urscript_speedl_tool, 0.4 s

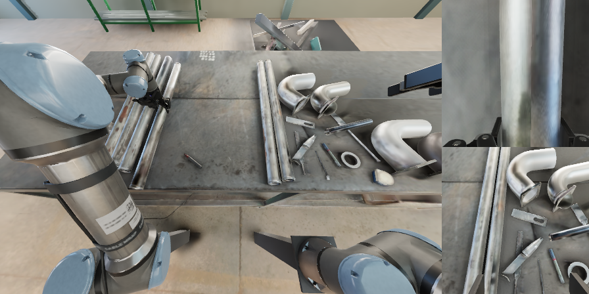R 410 210 250, -1 87 50, 100 0 1, 87. L -350 620 578, 0 100 0, -100 0 5, 57. Camera 653, -1 88 47, 100 1 0

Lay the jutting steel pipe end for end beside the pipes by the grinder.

speedl(in_tool([0.000, 0.000, 0.000, 0.00, 0.00, 0.00]), a=5) # right
rq_move(1) # right
speedl(in_tool([-0.001, 0.000, 0.005, 0.00, 0.00, 0.00]), a=5) # left
rq_move(204) # left
